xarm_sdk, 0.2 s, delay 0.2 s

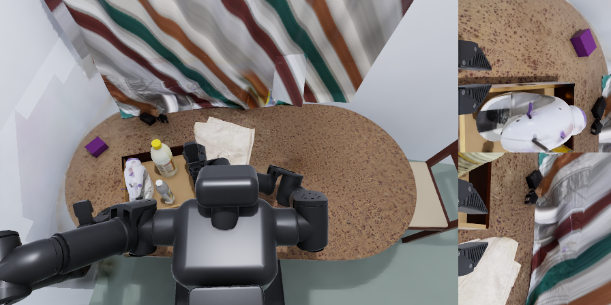R 411 142 154, 80 22 -55, 26 -96 -1, 40. L 140 451 150, 61 9 -79, 18 -98 2, 20. Camera -170 -11 1206, 47 0 -88, -2 -100 -1
right.set_servo_cartesian([410.9, 141.7, 154.4, -178.9, -56.5, 14.4])
right.set_gripper_position(316)
left.set_servo_cartesian([140.1, 450.9, 150.3, 178.3, -37.8, 11.4])
left.set_gripper_position(154)

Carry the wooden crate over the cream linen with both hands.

right.set_servo_cartesian([410.4, 140.5, 150.9, -180.2, -56.2, 15.4])
right.set_gripper_position(312)
left.set_servo_cartesian([133.1, 458.6, 148.4, 179.7, -37.1, 11.5])
left.set_gripper_position(159)
